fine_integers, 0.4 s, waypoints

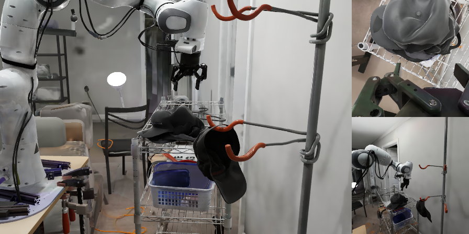R 570 222 210, -11 25 -96, 92 40 0, 88. Camera 575 -1095 417, -3 97 -23, 100 4 0
56971,22235,21018,-15937,-24270,-2144,8757

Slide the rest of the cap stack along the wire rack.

60358,19350,6918,-17234,-26197,-108,8742
